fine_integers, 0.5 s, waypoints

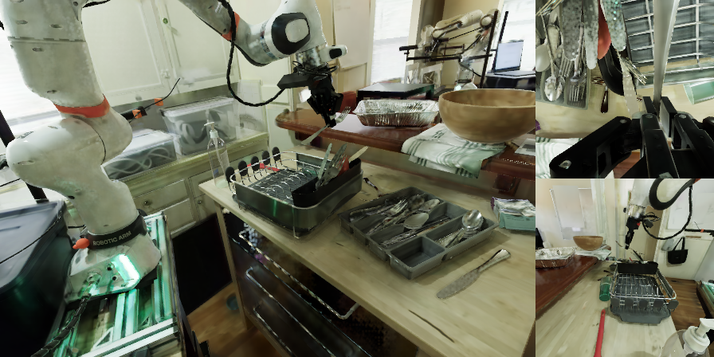R 635 27 282, 24 -7 -97, -18 98 -12, 9. Camera 178 -643 496, 30 85 -43, 92 -38 -11
63520,2676,28151,-2778,28921,-1404,880

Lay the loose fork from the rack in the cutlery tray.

69059,-12437,31485,60,31427,-1698,0
